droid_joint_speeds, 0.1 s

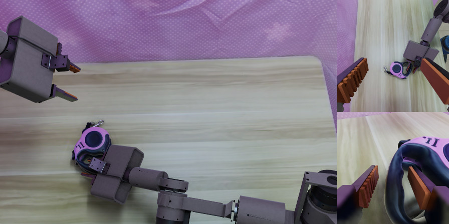R joints -25 111 -56 -136 -28 -162, 379 213 52, 29 77 -56, 94 -34 1, 34. L joints 151 -107 -33 -121 -118 -89, 475 202 348, 0 -56 -83, -100 1 0, 61. Camera 86 4 1069, 41 0 -91, 0 -100 0

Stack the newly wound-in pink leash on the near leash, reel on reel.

[0.24, -0.28, -0.55, 0.04, -0.17, 0.27, 0.53, 0.00, 0.00, 0.00, 0.00, 0.00, 0.00, 0.09]
